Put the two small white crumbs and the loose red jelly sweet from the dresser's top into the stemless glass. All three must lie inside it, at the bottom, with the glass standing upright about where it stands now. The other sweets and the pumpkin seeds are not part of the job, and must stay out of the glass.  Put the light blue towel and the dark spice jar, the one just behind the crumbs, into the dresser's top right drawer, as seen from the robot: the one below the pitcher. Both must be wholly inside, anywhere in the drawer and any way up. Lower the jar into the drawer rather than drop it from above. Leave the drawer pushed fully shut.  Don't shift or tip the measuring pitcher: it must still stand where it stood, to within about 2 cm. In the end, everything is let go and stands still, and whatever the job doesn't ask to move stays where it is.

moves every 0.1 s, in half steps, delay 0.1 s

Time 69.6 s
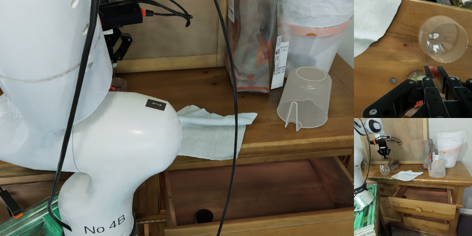C535 R455608446502600499403501477014e462493339

R478524449503528503490
R484510478505516504490
R485500500505506504490
R484496510505504506490
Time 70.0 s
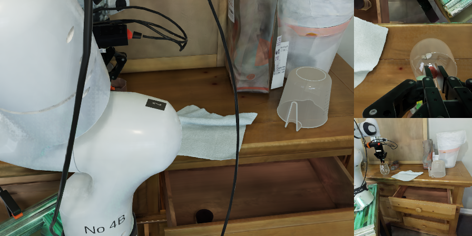C535 R455611438503600498401502489014e461495330

R484496512505502506490
R484498512503500505490
R486498510
R489500507
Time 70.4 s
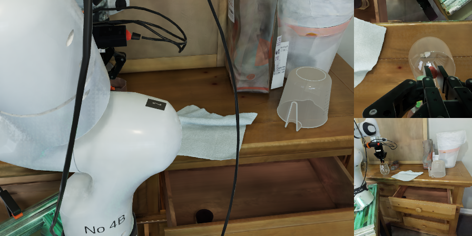C535 R454610439501600500401501490014e461495330

R494500506
R496500505
hold
hold
